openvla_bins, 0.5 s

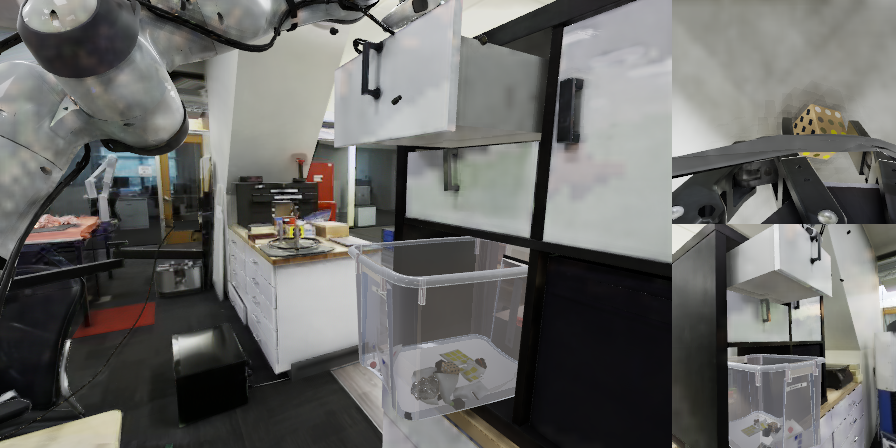R 222 -203 596, 37 87 33, 91 -27 -31, 43. Camera 504, 1 -99 -15

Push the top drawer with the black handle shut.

128 127 128 128 128 128 122
